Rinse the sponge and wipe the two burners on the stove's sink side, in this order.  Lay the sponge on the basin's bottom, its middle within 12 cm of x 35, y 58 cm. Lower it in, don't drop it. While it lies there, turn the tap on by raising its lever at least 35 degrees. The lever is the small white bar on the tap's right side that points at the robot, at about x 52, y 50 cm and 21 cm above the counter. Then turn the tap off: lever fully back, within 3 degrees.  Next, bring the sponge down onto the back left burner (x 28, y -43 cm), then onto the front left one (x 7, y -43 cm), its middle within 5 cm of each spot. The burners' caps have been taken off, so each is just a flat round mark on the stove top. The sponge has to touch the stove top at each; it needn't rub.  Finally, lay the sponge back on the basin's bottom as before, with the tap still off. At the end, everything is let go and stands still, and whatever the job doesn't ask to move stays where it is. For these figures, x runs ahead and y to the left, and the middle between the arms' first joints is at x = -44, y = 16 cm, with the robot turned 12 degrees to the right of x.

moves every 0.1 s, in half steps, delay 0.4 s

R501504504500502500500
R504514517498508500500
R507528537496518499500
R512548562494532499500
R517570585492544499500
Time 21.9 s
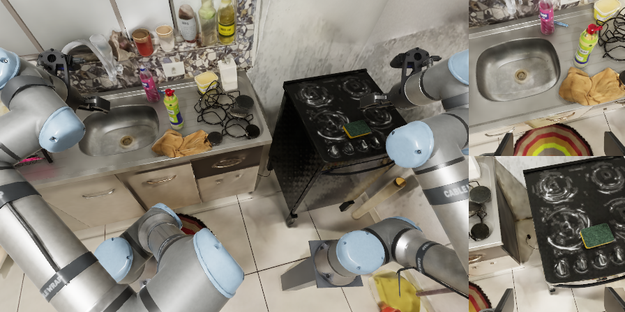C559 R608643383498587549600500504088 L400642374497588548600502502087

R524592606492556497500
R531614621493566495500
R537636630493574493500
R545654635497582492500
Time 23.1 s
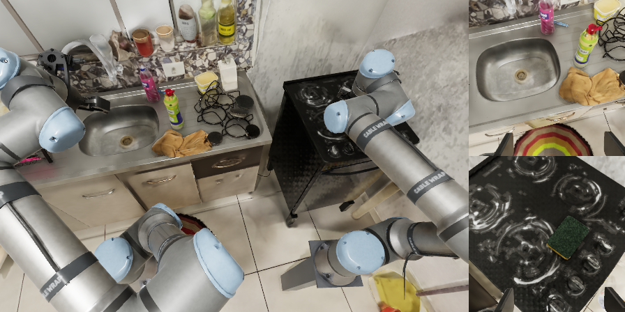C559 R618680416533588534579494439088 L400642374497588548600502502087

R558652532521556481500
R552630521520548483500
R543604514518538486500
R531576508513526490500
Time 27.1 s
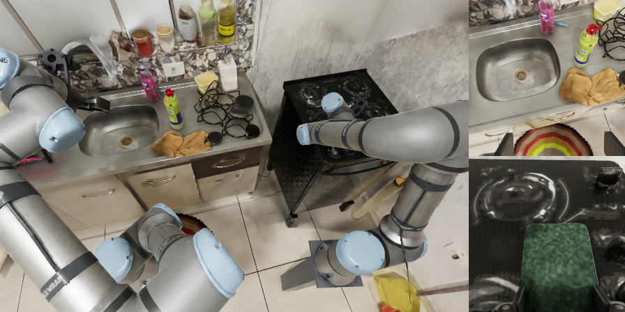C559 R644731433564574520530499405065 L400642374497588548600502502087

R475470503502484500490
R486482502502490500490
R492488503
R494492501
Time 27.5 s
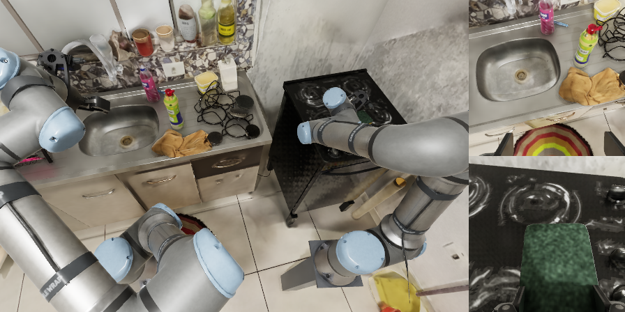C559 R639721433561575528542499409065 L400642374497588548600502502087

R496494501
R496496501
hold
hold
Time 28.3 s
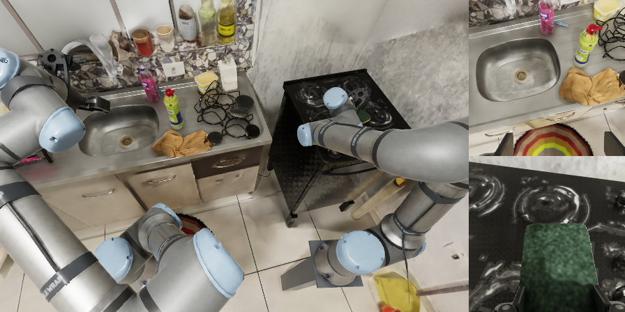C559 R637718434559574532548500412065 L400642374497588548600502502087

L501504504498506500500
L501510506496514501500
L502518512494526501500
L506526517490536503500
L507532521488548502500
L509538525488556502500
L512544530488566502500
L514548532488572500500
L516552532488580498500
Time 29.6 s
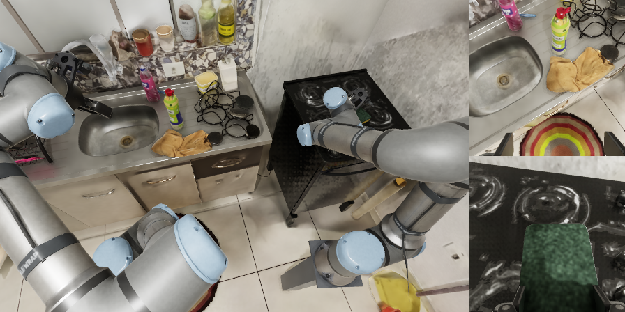C559 R636718434559574532548500412065 L401649378509591540596503472087

L526560532499590490500
L526558532504588486500
L526556530506584485500
L527552528506580483500
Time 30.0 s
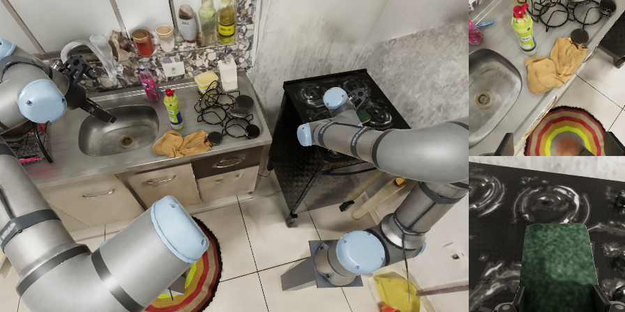C559 R637718434559574532548500412065 L403656383525592529577500436087

L525548523508574483500
L523544521508566483500
L522540519510558485500
L518534514508548487500
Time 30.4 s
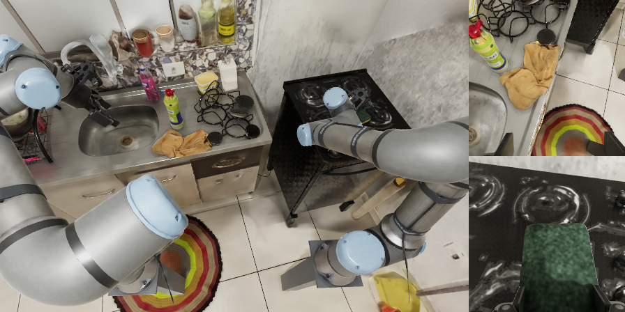C559 R637718434559574532548500412065 L406664386538591518549497413087

L515528512508538489500
L511520509505528491500
L507512507505518495500
L505506505503510496500
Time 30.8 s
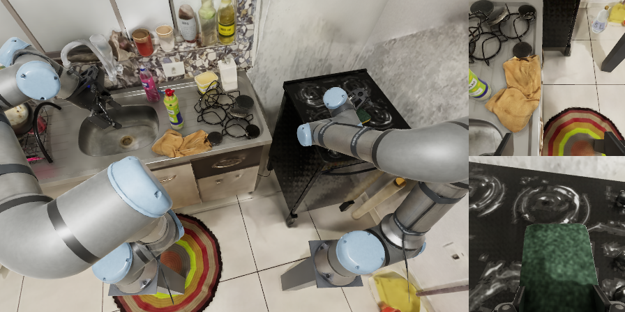C559 R637718434559574532548500412065 L409669389548587509522498403087

L504502503500506498500
hold
hold
hold
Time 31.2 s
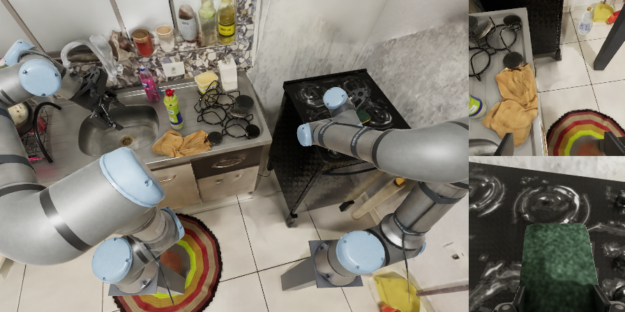C559 R637718434559574532548500412065 L410672390552585505509500400087

R494500503
R476500511496492501490
R447502523493482505490
R410504541489470509490
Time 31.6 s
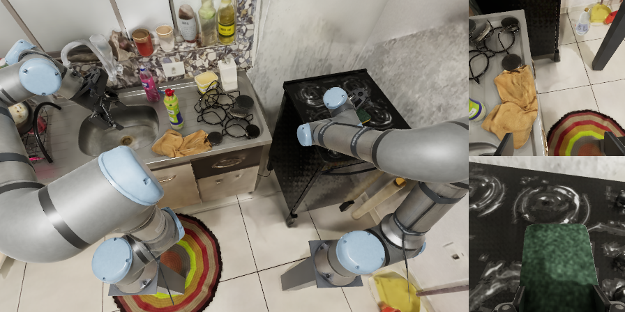C559 R637718434559574532548500412065 L411672390553585504507500400087

R368506555485456510490
R326506568480442514490
R284502575478428515490
R244500575476414515490
R291498557480430512490
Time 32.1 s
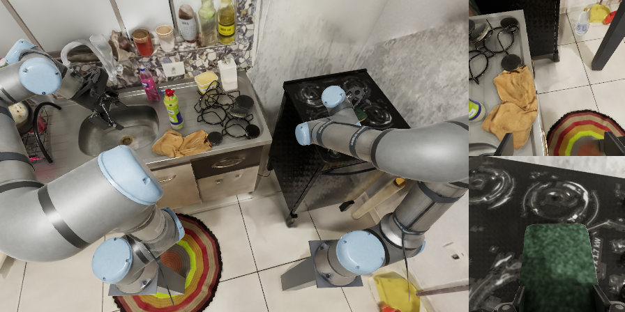C559 R631718436556576533553499415065 L411672390553585503507499400087

R263494552480422512490
R234488542480412512490
R282490530485428510490
R241484523484414512490
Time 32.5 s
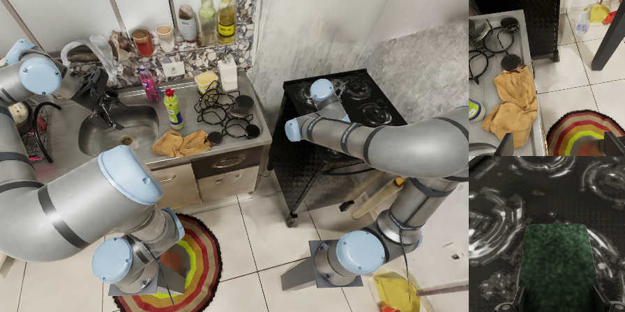C559 R612719444543581539571496430065 L411672390553585503507499400087

R206476508486402512490
R260480503491420511490
R219470487492406511490
R292476485495430507490
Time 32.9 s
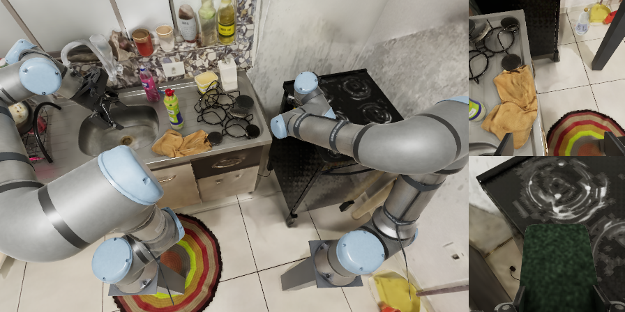C559 R579718450523587544592496461065 L411672390553585503507499400087

R248466467497414510490
R209456444498398512490
R259462448499414510490
R225450426500402512490
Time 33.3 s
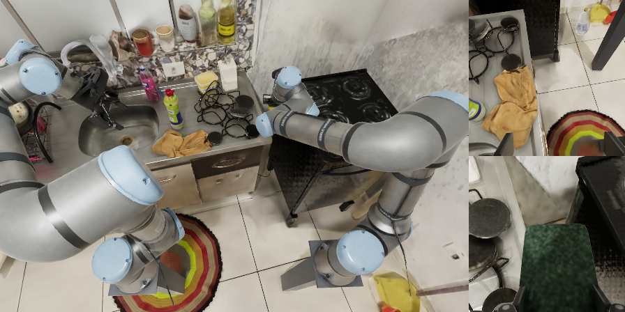C559 R548715451502590544600499497065 L411672390553585503507499400087

R298462439501428510490
R265450415504414513490
R240440387508402515490
R287450404508420513490
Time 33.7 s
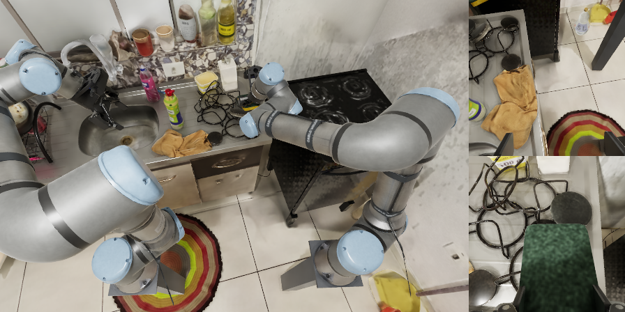C559 R517711446483590540594504533065 L411672390553585503507499400087

R268440379510410515490
R264434360514406518490
R313446385510424513490
R308440368514420518490
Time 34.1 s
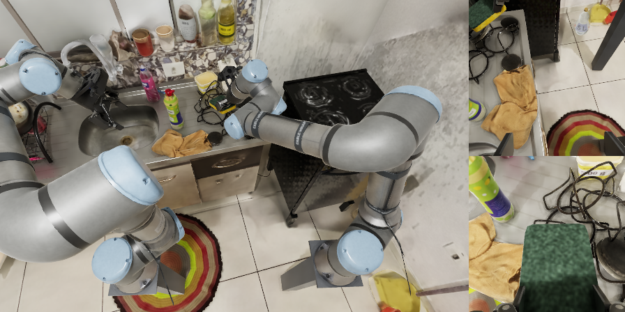C559 R493706439468589533580507560065 L411672390553585503507500400087

R315436359514418518490
R314432347516416520490
R327432344515420522490
R350438353516428520490
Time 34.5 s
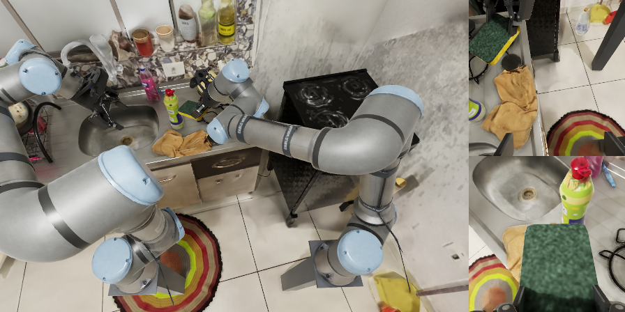C559 R463697422450584520548508587065 L411672390553585503507500400087

R379448375512442518490
R413462408510456513490
R445476440507472509490
R468486466503484504490
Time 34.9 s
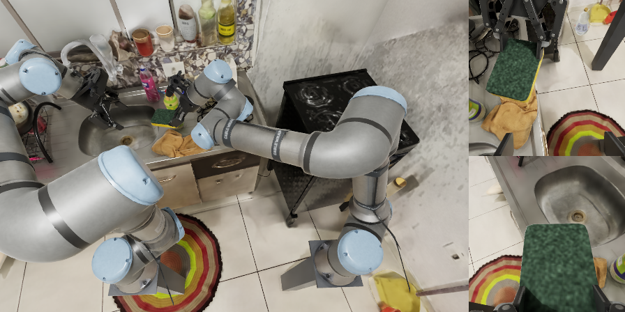C559 R441689405439579506516505599065 L411672390553585503507499400087

R482494482502492502490
R491498491
R495500495
R496502497
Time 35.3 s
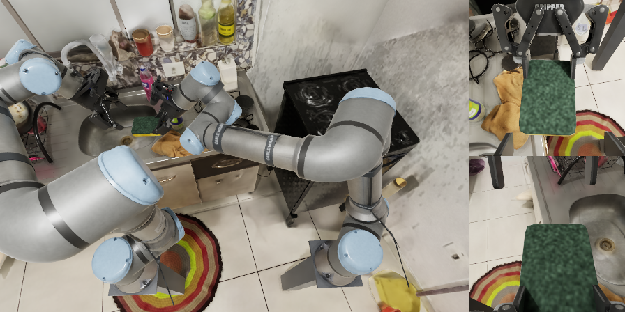C559 R429684393434575496495501600065 L411672390553585503507499400087

hold
hold
hold
hold
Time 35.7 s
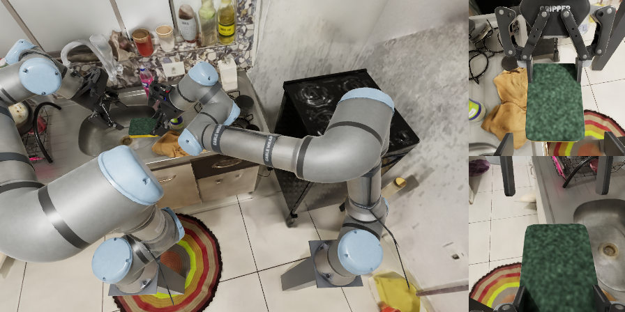C559 R428683392433574495493500600065 L411672390553585503507499400087

R494486499
R486470500
R476454499500498500490
R468442498
R466438500
R466440498500498498490
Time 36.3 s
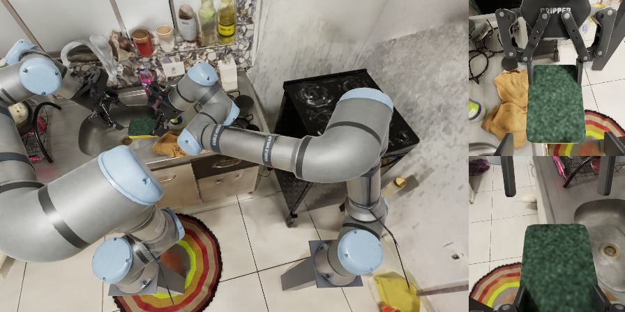C559 R428684391433575495493500600065 L411672390553585503507499400087

R472448498
R476454499
R484468500
R490480501
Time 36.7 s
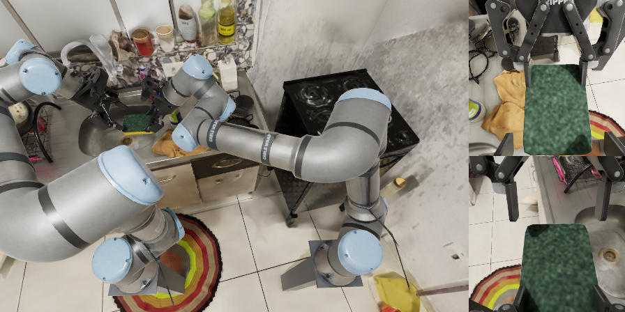C559 R424677391434575495492500600065 L411672390553585503507499400087

R494488501
R498494502
hold
hold
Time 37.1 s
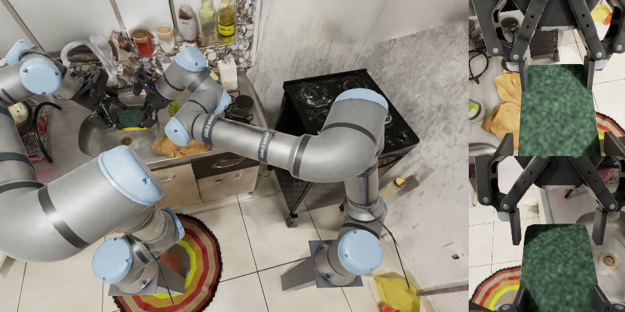C559 R421672391434575494491500600065 L411672390553585503507499400087

hold
hold
L500500500500500500460
L500500500500500500460
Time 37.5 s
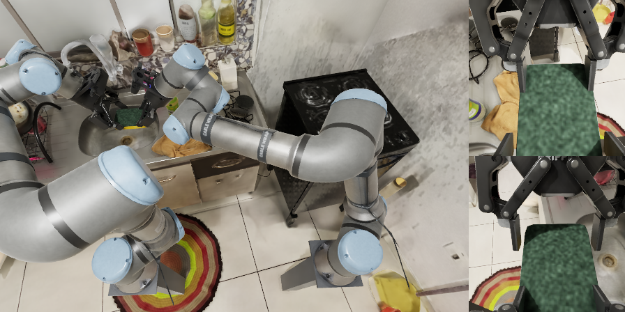C559 R420670391434575494491500600065 L411672390553585503507499400087

L500500500500500500460
hold
L500500500500500500460
L500500500500500500460
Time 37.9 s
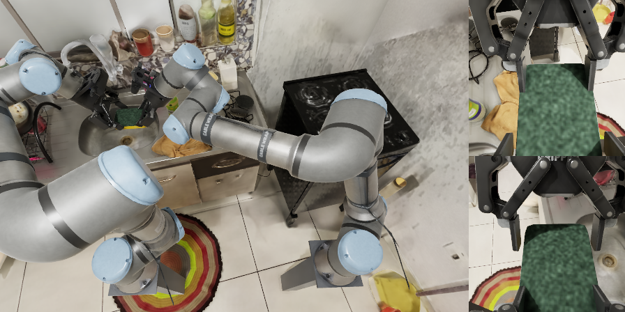C559 R420670391434575494491500600065 L411672390553585503507499400087

L500500500500500500460
R500498500500498500523 L500500500500500500460
R500498500500498500523
R506492501500498500523
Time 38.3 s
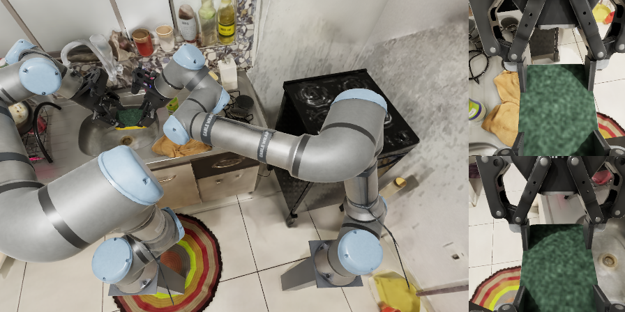C559 R420671391434575494491500600065 L411672390553585503507500400065

R510488501500500500523
R524472501500500500521
R536454503500500502506
R544448502
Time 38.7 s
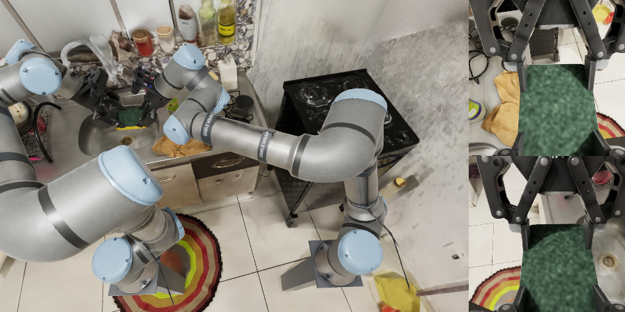C559 R420671391434575494491500600066 L411672390553585503507500400065

R548446502
R540456503
R530466502
R520478501
